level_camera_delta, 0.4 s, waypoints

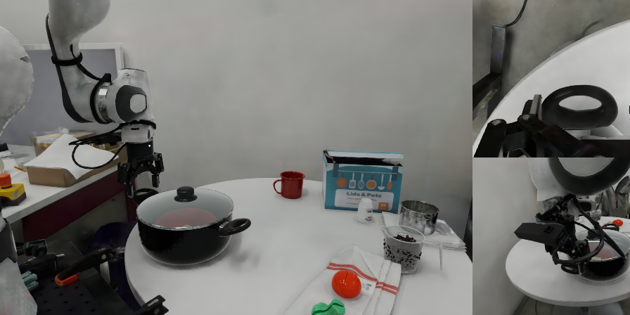R -269 334 841, -1 100 2, 56 -1 83, 88. Camera 440, 0 26 96, 100 0 0

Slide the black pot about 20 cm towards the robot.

R490436497499501499501
